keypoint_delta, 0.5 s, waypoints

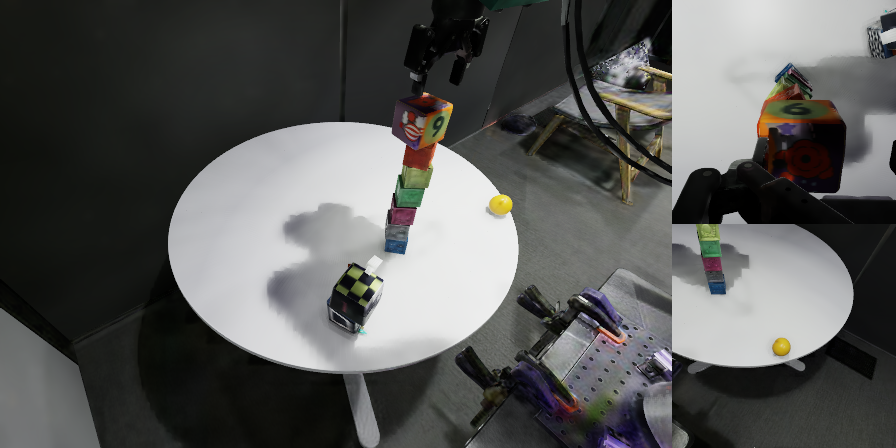R 175 250 575, -3 100 1, -83 -2 -55, 88. Camera 687, 1 71 71, 100 -1 0

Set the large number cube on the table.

R496501534509499495504502501
